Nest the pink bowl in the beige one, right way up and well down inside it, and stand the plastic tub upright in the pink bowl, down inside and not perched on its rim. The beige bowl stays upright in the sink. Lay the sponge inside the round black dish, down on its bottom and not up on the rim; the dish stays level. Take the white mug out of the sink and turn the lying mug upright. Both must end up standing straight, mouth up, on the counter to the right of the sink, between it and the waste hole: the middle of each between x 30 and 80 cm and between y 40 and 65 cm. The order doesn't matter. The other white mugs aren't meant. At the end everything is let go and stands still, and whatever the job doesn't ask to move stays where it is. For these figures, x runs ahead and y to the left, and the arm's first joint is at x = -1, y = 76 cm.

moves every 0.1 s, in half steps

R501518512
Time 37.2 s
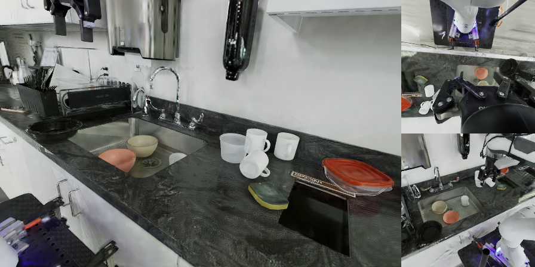C521 R432499365491600504414490549085e377454263

R502536523
R504574547
R502606568
R502636586501502503500
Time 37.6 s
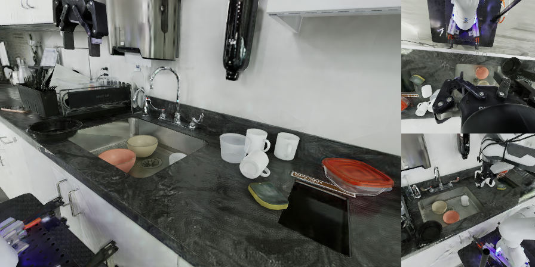C521 R433508371491600504413490549085e378452266

R502652595
R503660597501506503500
R502660599501508503500
R501660601502508505460
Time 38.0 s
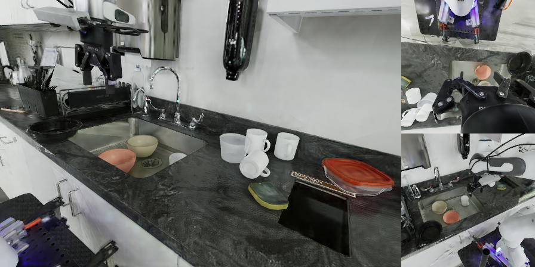C521 R434531384491599506414489550084e384445277

R501658601502510505460
R503658602502510505460
R503660602502510505466
R504660605501510507475
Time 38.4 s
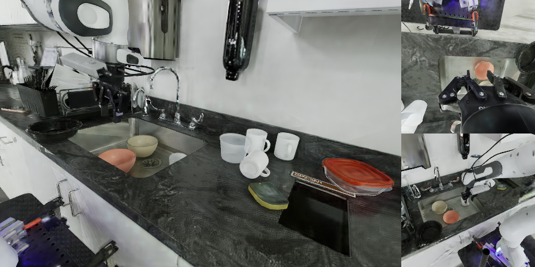C521 R434554398489599508416486552048e395438296

R504662605501508507485
R505662610499508506495
R505662614500506504500
R507654611500504504500
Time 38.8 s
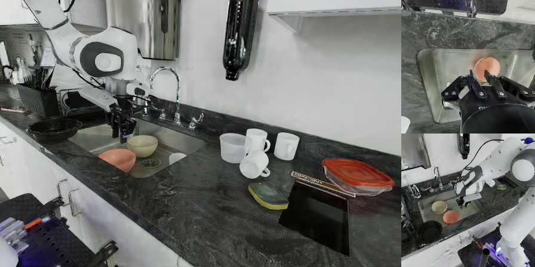C521 R435577411488599509418485555037e407439321

R507646606
R507618589
R506590572
R504552551
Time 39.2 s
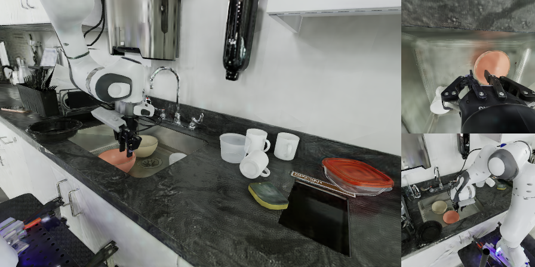C521 R436595421487599508419485556037e416446342

R501522534
R500502522
R499494515
R497492510
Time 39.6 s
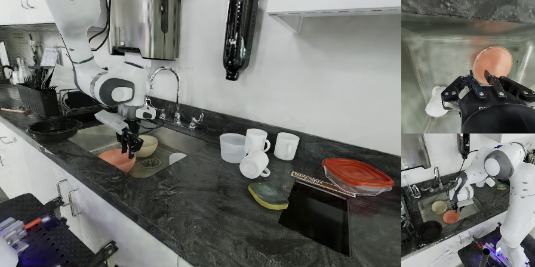C521 R436597424486599508419484557037e417448346

R497494505
R499496502
hold
hold
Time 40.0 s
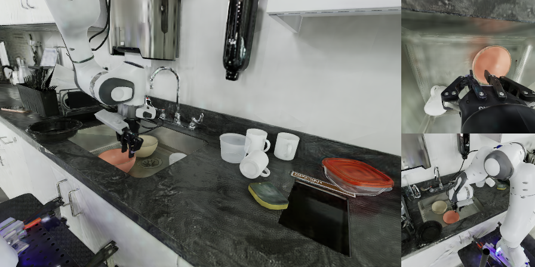C521 R436596425486599509419483556037e417448346

hold
R499516497
R498532495
R496550494
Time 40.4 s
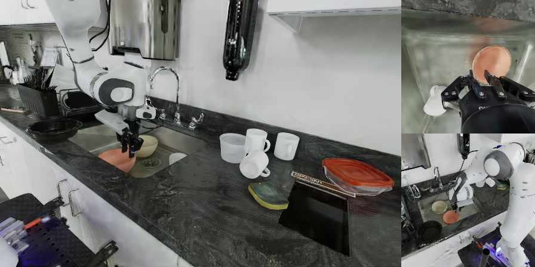C521 R436597425486599510419483556037e418449346

R497564492
R498566495
R500564496
R501546498
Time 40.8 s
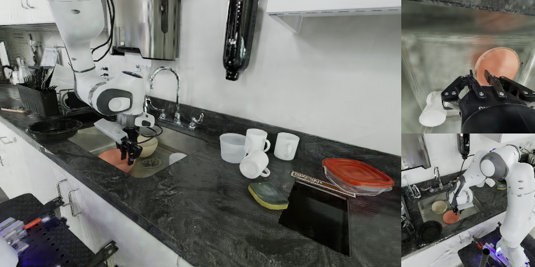C521 R435605424487599509419484556037e419452351

R503528504
R504516506
R504508506
R502506505501502503462
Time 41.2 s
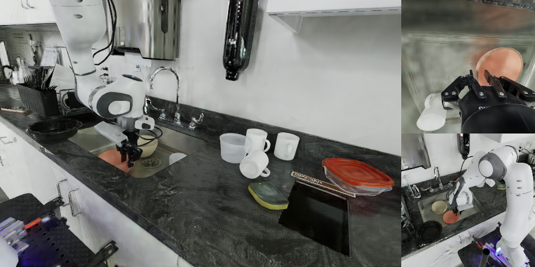C521 R435607424487599509419484556036e420453352

R503508504501502503462
R504508502501500503465
R504508502500500500475
R502506501500500500485
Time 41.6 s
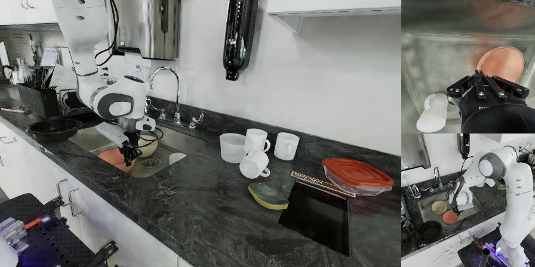C521 R436607424486599510419483556004e421453353

R499504502500500500495
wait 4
R500482500
R501462503
R508424520
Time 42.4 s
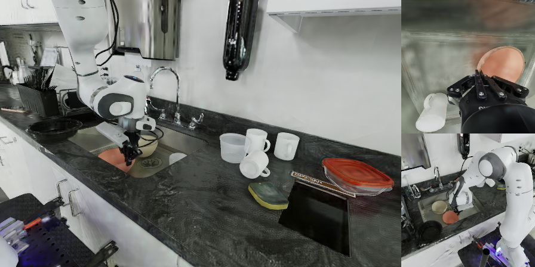C521 R436607425486598510419482556004e421453352

R514386534
R525350553
R537328565499502502496
R540342581
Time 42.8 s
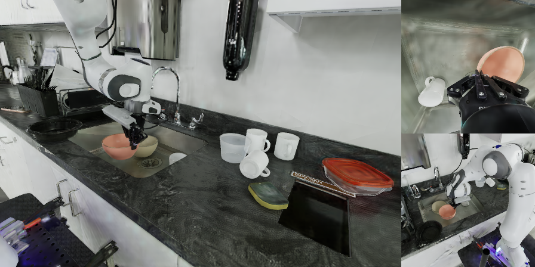C521 R439590436484598512418480554004e419450348

R542366590
R543418606495504502496
R545460621495504502496
R547508624493504501496
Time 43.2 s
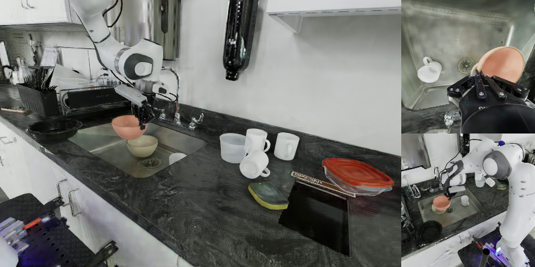C521 R444576452483597515418478553004e420451349

R551542626493504501496
R543552602491504500496
R537548579491504500496
R526526547492504498496
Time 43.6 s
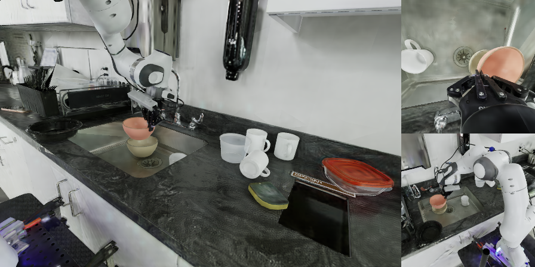C521 R449585467481597515419476553004e426461361

R517502524492504498496
R513486506491504496496
R508478497491504496496
R506478492491504496496
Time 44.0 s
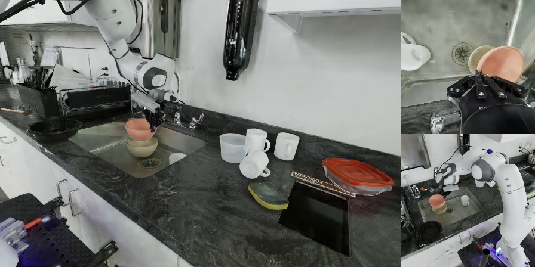C521 R451586470481597514419476554004e427465364

R505480489491504496496
R505484489493504496496
R503486490
R500490491
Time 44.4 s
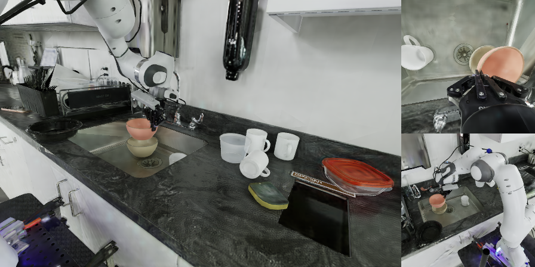C521 R451585469483598512420479556004e426465364

R499492493
R498496495
R498500495
R498502495
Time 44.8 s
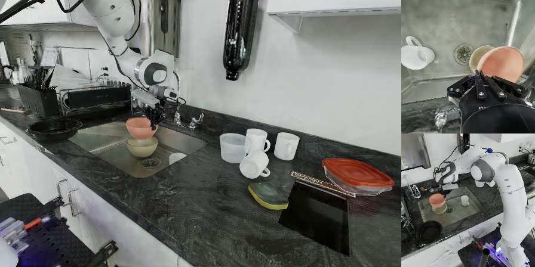C521 R451584469483598511420480556004e426464363

R498502495
R498502495
hold
hold
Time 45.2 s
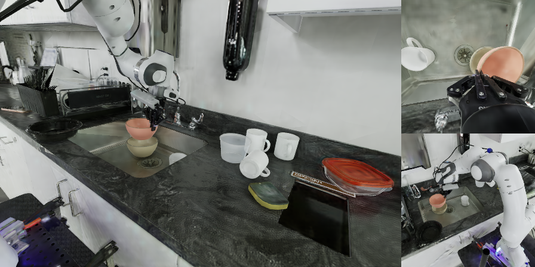C521 R451584468483598511420480556004e426464363

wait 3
R503500504
R503502504
R501520503
R501540503
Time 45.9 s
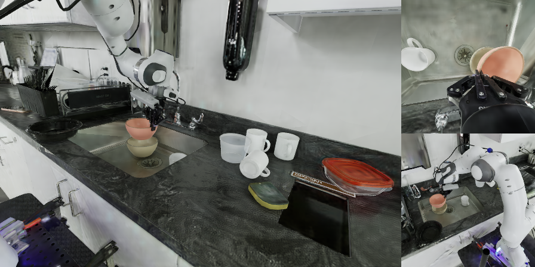C521 R451584468483598511420480556004e426464363

R501566503
R500588504
R500588509
R498580513
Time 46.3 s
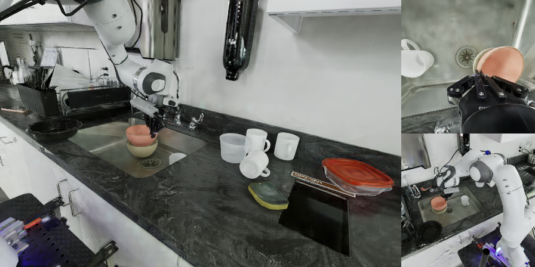C521 R451594466484598510420481557004e427467366

R497564514
R496550518
R495532520504496502497
R495520520504496502497
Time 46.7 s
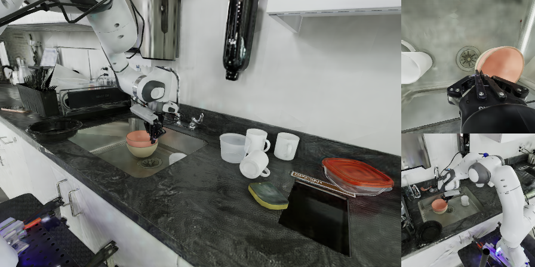C521 R451600466484598510420481558004e427470368

R496514521504496502497
R497512519504496502497
R497512519503496504517
R496512518503496504517
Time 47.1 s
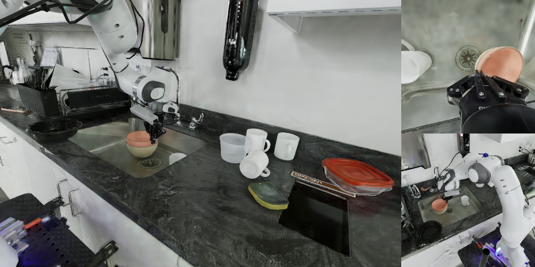C521 R451600467484598511420481557009e427470368

R496512516503496504515
R498512513501498503506
R498508508
R500504504
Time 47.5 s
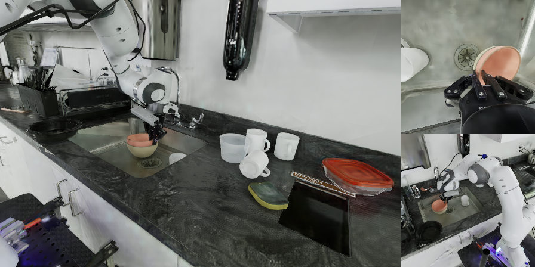C521 R451602468484598511419480556020e428472369

hold
R499496497
R498496495
R498496495
R498496495
R498496495
R498496495
R498496495
R498496495
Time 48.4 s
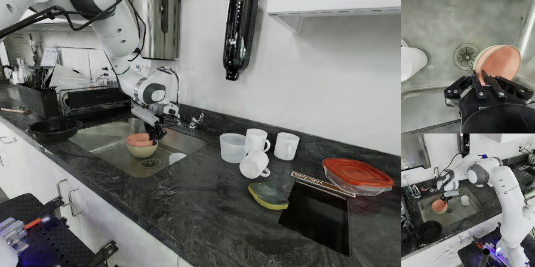C521 R451602469483598511420480556020e428472369

R498496495
R499496497
R499496497
R499496497
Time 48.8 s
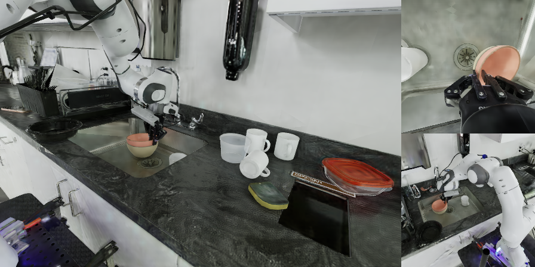C521 R451602469483598511420480556020e428472369

hold
hold
hold
R500502496
R500502496
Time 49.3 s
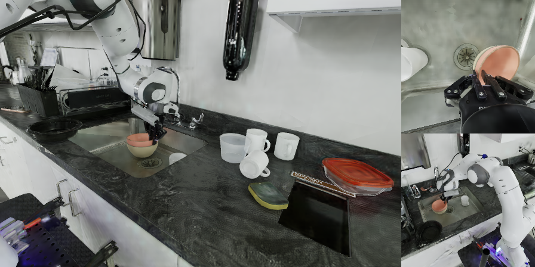C521 R451602469483598511420480556020e428472369

hold
hold
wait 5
R501482503
R501462503
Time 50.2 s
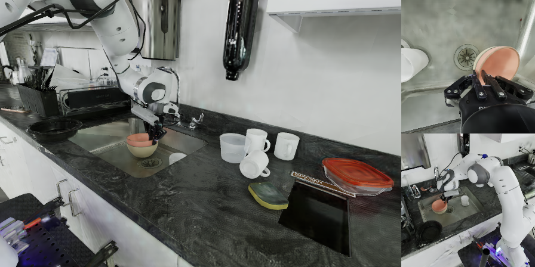C521 R451601468483598511420480556020e428471369

R503444499
R504434496
R521442479497494496500
R539452466495490493500
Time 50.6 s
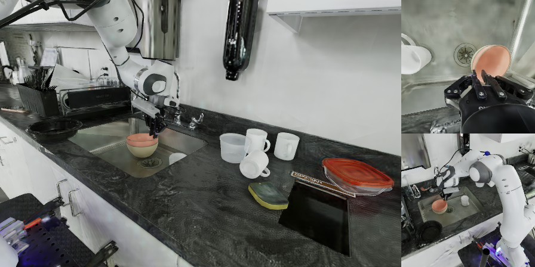C521 R452592469483598512419479555020e427467366

R573466443493482487500
R602472426491476482500
R623470410490472479500
R635462400489472477500
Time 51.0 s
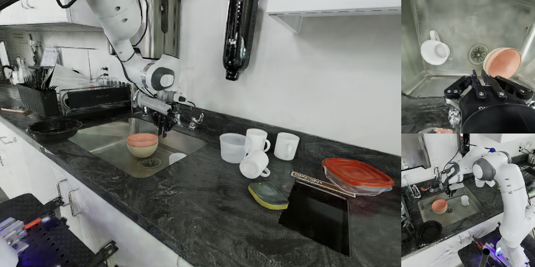C521 R467588459490599508412487547020e429463361

R635452395490472479516
R632444392490472479516
R628440392491472482513
R625436393491474482500
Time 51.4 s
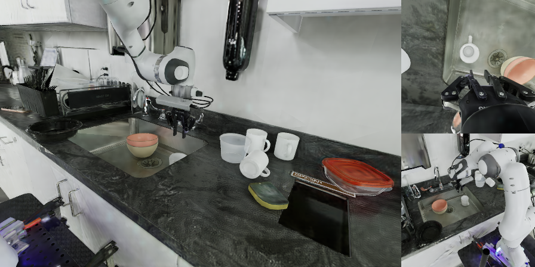C521 R488580444499600504407497536036e431458354

R624436395491474482500
R623434396490472479500
R624432399490472479500
R623432401490470479500
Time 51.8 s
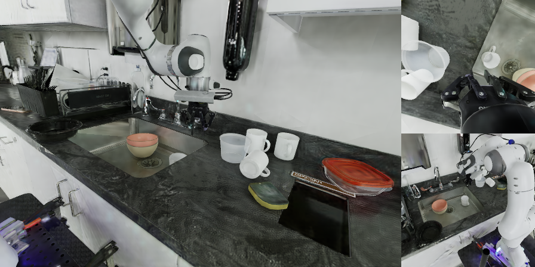C521 R507571429508600501403507524036e433453346

R615436410490472479500
R606440419489472481500
R580454439492478485500
R559464458493482487500
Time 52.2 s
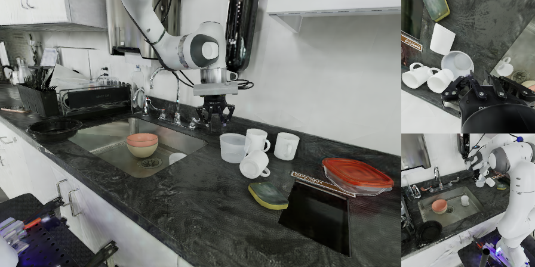C521 R522562416516599499402516513036e433451341

R535478479496488491500
R519488494496492494500
R511494501497494496500
R508496502497494496500
